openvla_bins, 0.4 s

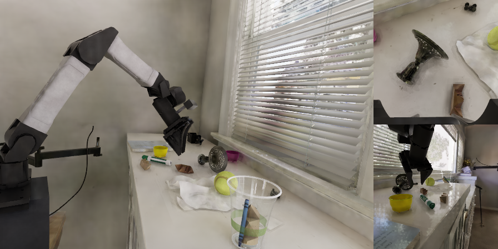R -24 94 805, 58 81 -9, -22 5 -97, 50. Camera 261, 8 -99 -14

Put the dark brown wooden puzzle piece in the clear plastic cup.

127 145 107 131 132 140 173
